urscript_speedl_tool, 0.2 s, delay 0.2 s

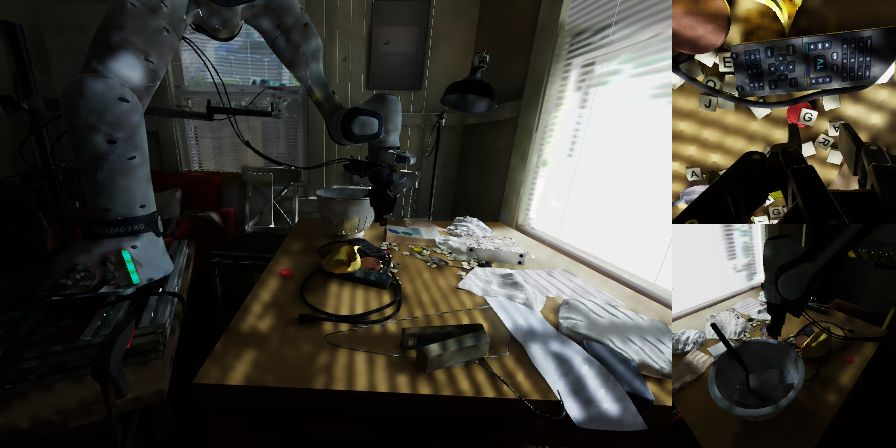R 139 221 797, 3 100 2, -31 -1 95, 34. Camera 324, 0 28 96, 100 -2 0

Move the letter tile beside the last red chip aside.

speedl(in_tool([0.010, 0.000, 0.037, -0.01, 0.02, 0.00]), a=5)
rq_move(158)
